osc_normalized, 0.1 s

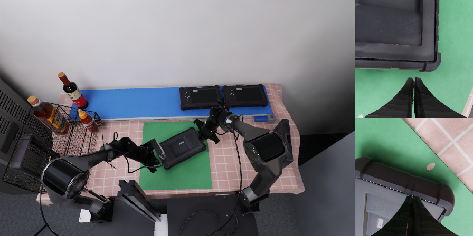R 284 -137 65, 1 25 -97, -73 -66 -18, 0. L 175 75 61, 0 -47 -88, -88 -42 23, 0. Camera -140 -20 965, 51 -1 -86, -5 -100 -2

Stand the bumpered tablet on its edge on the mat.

[-0.006, -0.036, 0.001, 0.086, 0.003, -0.039, 1.00, 0.005, -0.012, -0.081, -0.009, -0.008, 0.003, 1.00]
